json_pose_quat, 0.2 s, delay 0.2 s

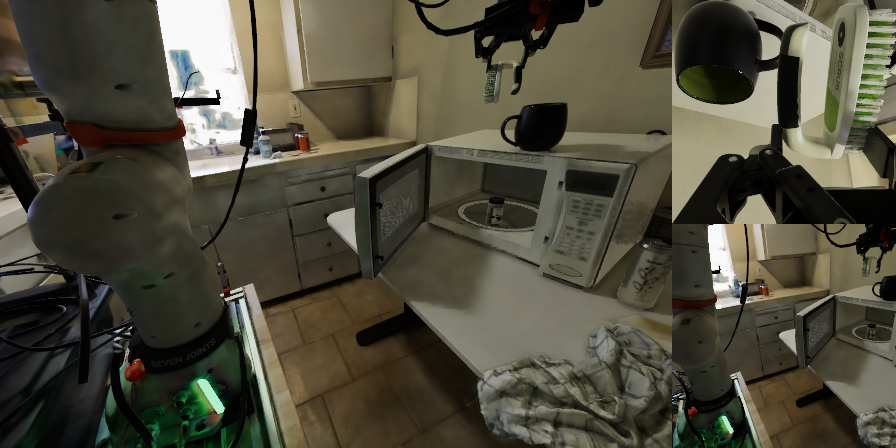R 735 73 506, 53 45 -72, -65 76 0, 62. Camera 94 -385 468, 35 84 -41, 90 -43 -9
{"arm": {"position": [0.735, 0.073, 0.506], "rotation": [0.351, -0.321, 0.870, 0.132], "gripper": 0.062}}

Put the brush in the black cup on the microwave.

{"arm": {"position": [0.742, 0.068, 0.522], "rotation": [0.364, -0.326, 0.861, 0.140], "gripper": 0.021}}
